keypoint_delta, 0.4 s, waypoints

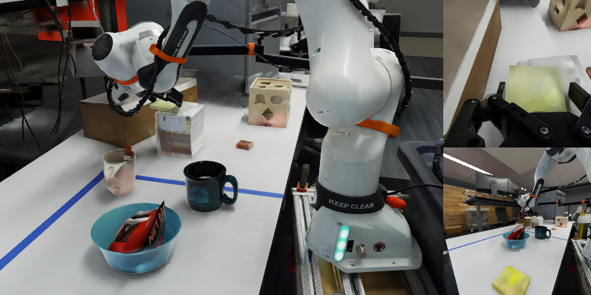R -165 395 1246, 34 62 71, 90 1 -44, 88. Camera 551, 0 40 92, 100 0 0

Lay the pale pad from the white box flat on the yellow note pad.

R500503500507501498498499501
